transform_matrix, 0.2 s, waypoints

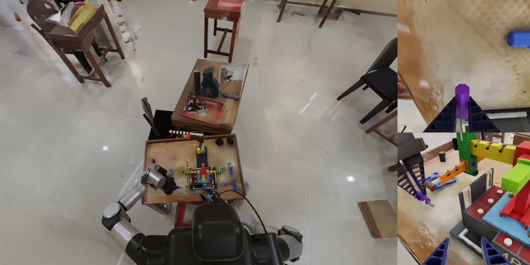R 317 9 104, 68 66 -32, 67 -73 -8, 35. L 365 190 50, 2 -26 -97, 100 -4 3, 13. Camera 51 19 1338, 50 -1 -87, -4 -100 -2
right matrix: 0.281 0.674 0.683 0.317 0.161 -0.735 0.659 0.009 0.946 -0.075 -0.315 0.104; gripper: 0.035
left matrix: 0.046 0.999 0.018 0.365 0.965 -0.040 -0.260 0.190 -0.259 0.029 -0.966 0.050; gripper: 0.013

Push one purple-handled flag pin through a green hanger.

right matrix: 0.281 0.674 0.683 0.318 0.160 -0.735 0.659 0.009 0.946 -0.076 -0.315 0.104; gripper: 0.036
left matrix: 0.054 0.991 0.124 0.406 0.963 -0.018 -0.270 0.198 -0.265 0.134 -0.955 0.090; gripper: 0.000
